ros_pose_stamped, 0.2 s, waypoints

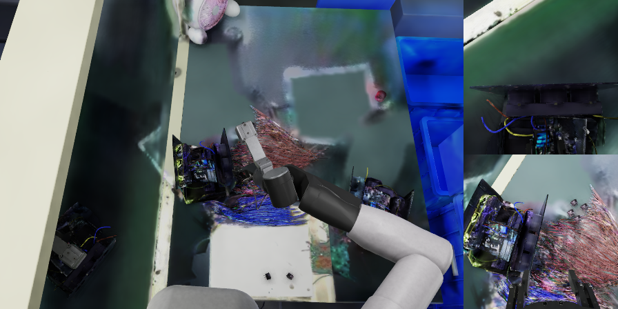R 490 -66 180, 51 24 -83, 42 -91 -1, 53. L 264 428 86, -10 -17 -98, -86 52 0, 36. Camera 77 -15 1195, 40 -1 -92, 2 -100 2
right_pose: {position: {x: 0.4903, y: -0.0664, z: 0.1800}, orientation: {x: -0.934, y: -0.204, z: -0.286, w: 0.066}}
right_gripper: {position: 0.0533}
left_pose: {position: {x: 0.2643, y: 0.4276, z: 0.0862}, orientation: {x: 0.489, y: -0.867, z: 0.051, w: 0.085}}
left_gripper: {position: 0.0362}

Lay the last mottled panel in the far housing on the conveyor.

right_pose: {position: {x: 0.4905, y: -0.0666, z: 0.1799}, orientation: {x: -0.934, y: -0.204, z: -0.286, w: 0.066}}
right_gripper: {position: 0.0540}
left_pose: {position: {x: 0.2633, y: 0.4284, z: 0.0854}, orientation: {x: 0.489, y: -0.867, z: 0.049, w: 0.085}}
left_gripper: {position: 0.0426}
